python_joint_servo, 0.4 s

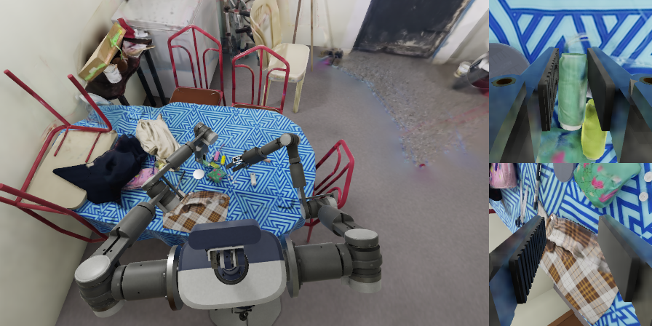R joints -57 92 86 -80 52 101 21, 524 -8 147, -1 76 -64, 0 -64 -76, 39. L joints -148 -107 146 -35 -30 88 -98, 646 153 41, 7 11 -99, 80 -60 -1, 20. Camera -100 -40 1322, 48 -3 -88, -9 -100 -2
right.servo_j([-1.001, 1.606, 1.494, -1.392, 0.900, 1.760, 0.362])
right.gripper.move(0.039)
left.servo_j([-2.575, -1.871, 2.540, -0.619, -0.518, 1.537, -1.709])
left.gripper.move(0.020)

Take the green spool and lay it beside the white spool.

right.gripper.move(0.038)
left.servo_j([-2.521, -1.722, 2.509, -1.144, -0.577, 1.716, -1.728])
left.gripper.move(0.017)
